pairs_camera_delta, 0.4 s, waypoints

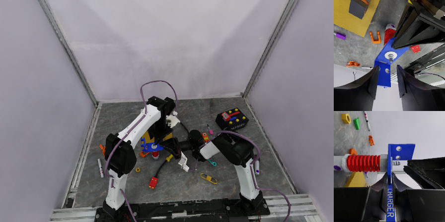R -29 190 852, -97 21 -16, -1 -64 -77, 6. L -62 151 819, -1 66 75, 61 60 -51, 39. Camera 893, -2 -66 -76

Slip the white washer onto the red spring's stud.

R: position x=+0 y=+0 z=+0 grip=-6 | L: position x=-52 y=-44 z=-8 rotation rx=+5.1 ry=-5.9 rz=-10.8 grip=-1
